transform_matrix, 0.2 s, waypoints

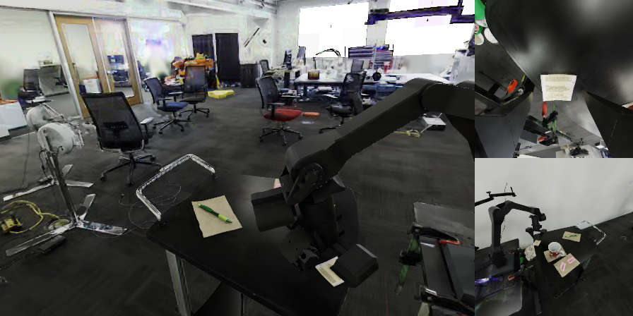R 303 123 46, -19 -25 -95, 80 -61 0, 69. Camera 285 538 453, 42 -81 -41, -90 -44 -4
matrix: 0.576 0.795 -0.188 0.303 0.754 -0.606 -0.251 0.123 -0.314 0.003 -0.949 0.046; gripper: 0.069

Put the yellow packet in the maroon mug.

matrix: 0.583 0.789 -0.195 0.301 0.748 -0.614 -0.252 0.120 -0.318 0.001 -0.948 0.029; gripper: 0.072
